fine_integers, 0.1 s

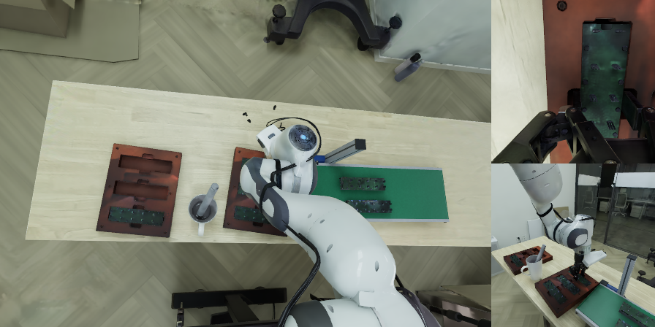R 640 -48 38, -2 0 -100, -99 16 2, 46. Camera 454 204 1004, 20 -18 -96, -3 -98 18
63985,-4825,3769,20254,-23852,-147,4646

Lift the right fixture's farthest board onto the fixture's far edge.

63983,-4825,3769,20309,-23918,-36,720
